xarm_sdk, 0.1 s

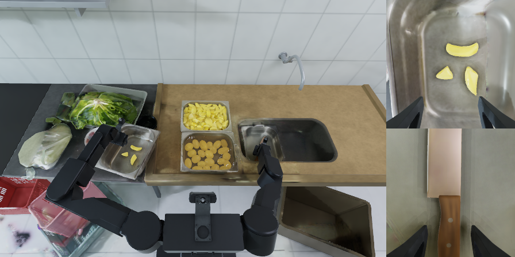R 566 -454 25, 23 -12 -97, -43 -90 1, 46. L 483 428 358, 23 -8 -97, -33 -94 0, 59. Camera -106 44 1352, 56 -2 -83, -1 -100 1
right.set_servo_cartesian([566.0, -454.2, 24.5, 179.3, -15.0, -25.1])
right.set_gripper_position(388)
left.set_servo_cartesian([483.1, 428.2, 357.9, -179.9, -14.3, -19.5])
left.set_gripper_position(504)

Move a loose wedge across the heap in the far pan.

right.set_servo_cartesian([565.9, -453.7, 41.4, 179.0, -14.9, -24.7])
right.set_gripper_position(393)
left.set_servo_cartesian([483.1, 428.2, 358.1, -179.9, -14.3, -19.5])
left.set_gripper_position(507)
